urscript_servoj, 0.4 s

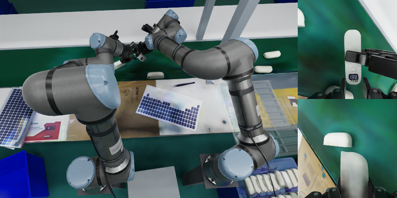R joints -66 -141 -64 -64 135 -7, 698 69 86, -27 65 -71, 41 -59 -70, 39. L joints -84 -110 -111 -26 56 -37, 643 86 143, 37 -52 -77, 44 -63 64, 30. Camera -82 36 949, 47 -1 -88, -5 -100 -1
servoj([-1.1532, -2.4551, -1.1166, -1.1163, 2.3530, -0.1228]) # right
rq_move(141) # right
servoj([-1.4665, -1.9201, -1.9423, -0.4612, 0.9751, -0.6410]) # left
rq_move(168) # left

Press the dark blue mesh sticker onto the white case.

servoj([-1.0692, -2.3877, -1.1939, -1.0139, 2.0490, -0.0467]) # right
rq_move(255) # right
servoj([-1.4124, -1.8797, -1.9907, -0.4877, 0.9555, -0.5799]) # left
rq_move(167) # left
